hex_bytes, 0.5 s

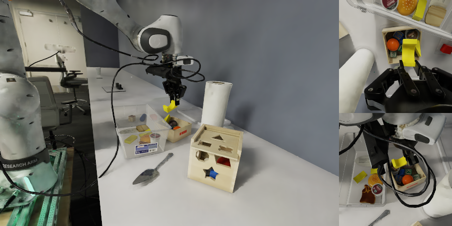R 35 204 745, 12 98 16, -65 -5 76, 30. Camera 374, 2 33 94, 100 -5 0

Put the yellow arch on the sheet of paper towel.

818B0575A8418B7759FFE
